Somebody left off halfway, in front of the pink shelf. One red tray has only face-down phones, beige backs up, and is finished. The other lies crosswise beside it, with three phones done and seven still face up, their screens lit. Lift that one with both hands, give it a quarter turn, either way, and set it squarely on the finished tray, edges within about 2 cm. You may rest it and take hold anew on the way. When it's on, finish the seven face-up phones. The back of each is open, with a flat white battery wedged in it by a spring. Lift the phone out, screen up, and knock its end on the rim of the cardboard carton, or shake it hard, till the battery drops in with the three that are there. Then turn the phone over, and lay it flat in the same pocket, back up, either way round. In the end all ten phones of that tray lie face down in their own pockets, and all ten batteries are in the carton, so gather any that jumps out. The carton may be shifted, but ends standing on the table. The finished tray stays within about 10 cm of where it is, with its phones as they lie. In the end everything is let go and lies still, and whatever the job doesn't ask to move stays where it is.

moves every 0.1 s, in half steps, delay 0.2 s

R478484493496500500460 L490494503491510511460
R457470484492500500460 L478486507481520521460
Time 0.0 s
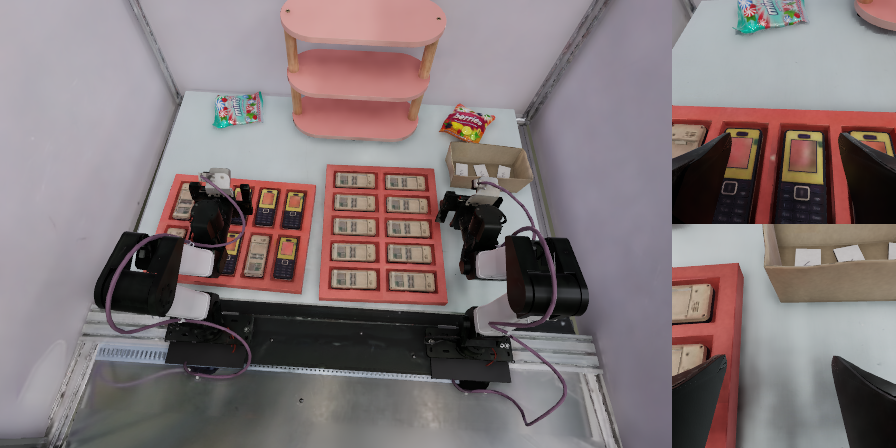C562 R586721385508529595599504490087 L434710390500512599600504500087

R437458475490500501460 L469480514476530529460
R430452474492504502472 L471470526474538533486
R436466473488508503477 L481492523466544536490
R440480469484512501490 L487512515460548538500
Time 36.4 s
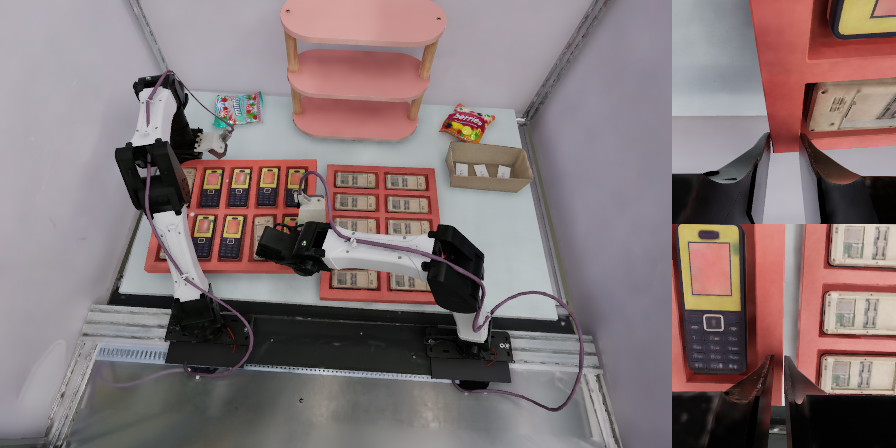C562 R488713345502576565600498500008 L397713409495600497500497400023

R498504498 L498510500
L500510500
L500510500
L500510500
L500510498
L500510498
L500508498
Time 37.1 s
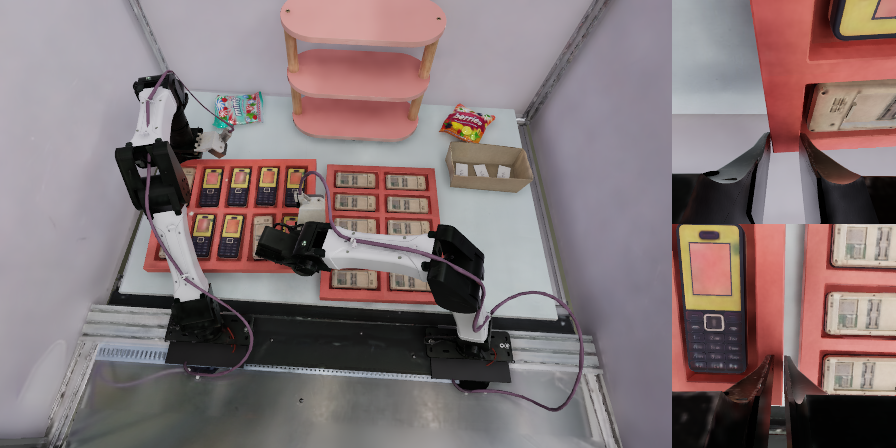C562 R487713345501576565600499499008 L396713410495600498500498400022

L500508498
L500506498
L500504498
hold
hold
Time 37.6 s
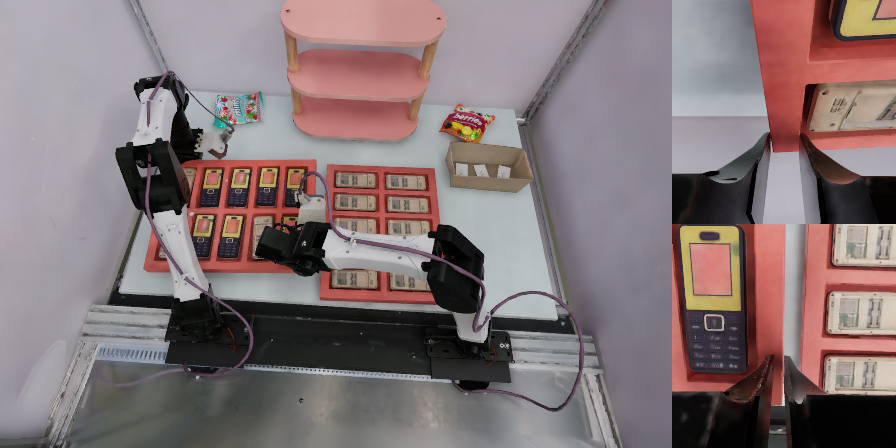C562 R487713345501576565600500499008 L396714410495600497500497400022

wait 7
R521504517500494500493 L508502496500494500490
R538506536500488500493 L514504495500488500490
R561504555500482498493 L521504489500482498490
R575490562498474496493 L529502482498476498490
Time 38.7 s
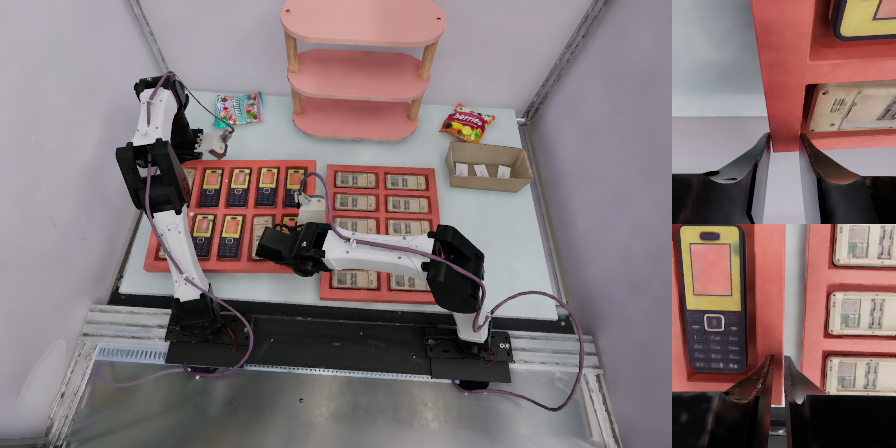C562 R488715346499575566600501500008 L396714410494600497501497400023

R582486566498472496493 L535498480500474498490
R584486568498472496493 L537494478500474500490
R580488568500470498493 L535490472502472500490
R574488570500470498493 L530480470502472502490
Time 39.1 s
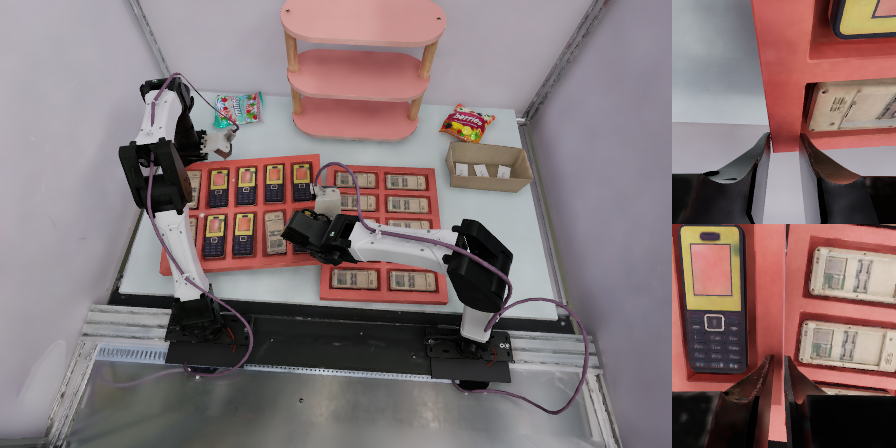C562 R498715354493576564599501510008 L400717408496600494512495401023

R572486572502468500493 L530470464504470504490
R572484576504466500493 L532460462506468506490
R574486574504466500493 L534456460508468508490
R574486574504466500493 L538456456508466508490
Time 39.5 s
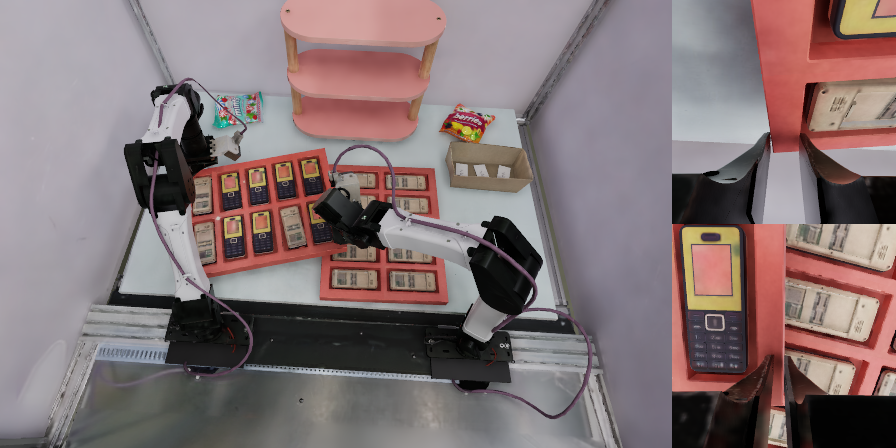C562 R509715363485578561597500523008 L405720404498600491524492403023

R574488576504464500493 L541458452506466506490
R572490574504464500493 L543462446504466506490
R572492574504462500493 L549462437502464506490
R572492574506460500493 L554464429502462504490
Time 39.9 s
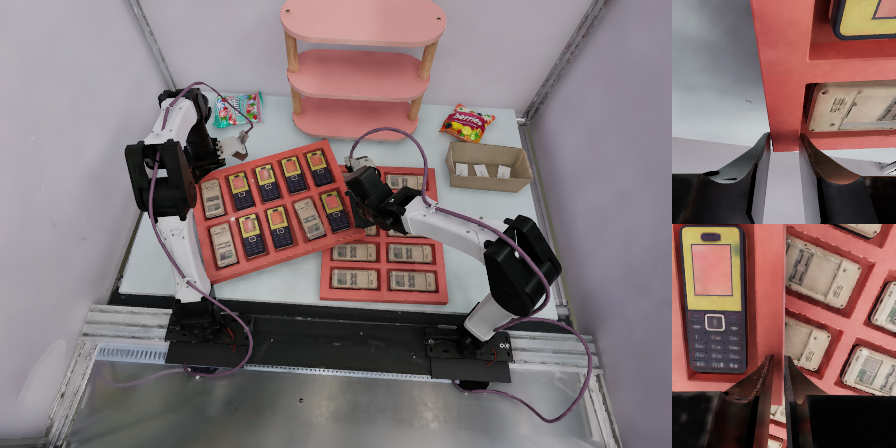C562 R520715373477578558593501535008 L411719400498600493537495407022

R572492574506458502493 L556464425500460504490
R568492576506456502493 L562464419500458504490
R566492581506454502493 L565466414498456502490
R561494583506454502493 L565470412498456502490
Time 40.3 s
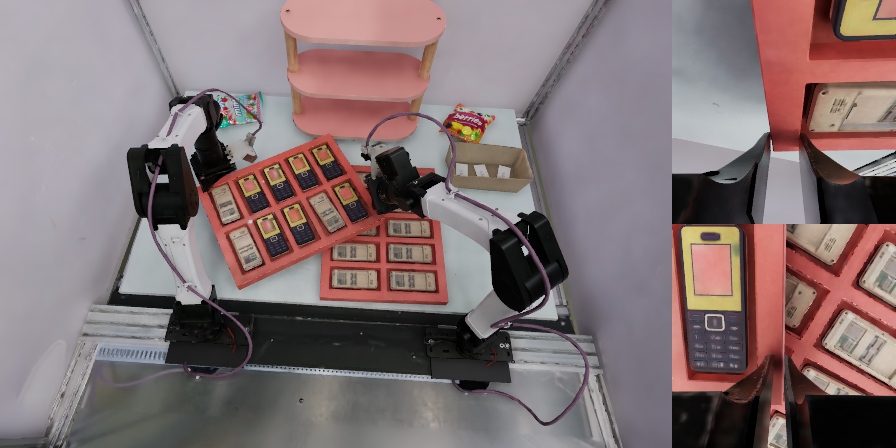C562 R531714381469579553587502548008 L419717393497600494550497413022

R554494581506454504493 L567472408496456502490
R552492575506454504493 L573474404494456500490
R548492572506456506493 L575474400494456500490
R544490568506456506493 L577476398492456500490
